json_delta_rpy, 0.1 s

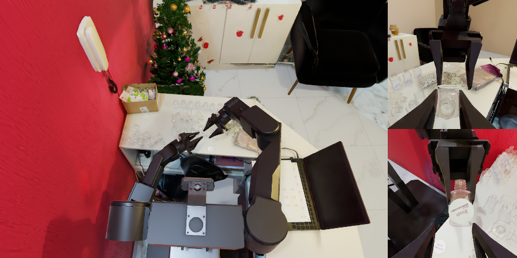R 475 -49 140, -51 69 -51, 81 59 -1, 45. L 454 -5 148, 59 -81 2, -81 -59 1, 26. Camera -93 6 1211, 48 1 -88, 4 -100 1

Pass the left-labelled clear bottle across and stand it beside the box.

{"right": {"position": {"x": 2.1, "y": -3.1, "z": 4.0}, "rotation": {"roll": 0.5, "pitch": 0.2, "yaw": -0.3}, "grip": 0.46}, "left": {"position": {"x": -0.9, "y": 6.0, "z": -0.5}, "rotation": {"roll": 0.3, "pitch": 0.2, "yaw": 0.6}, "grip": 0.22}}
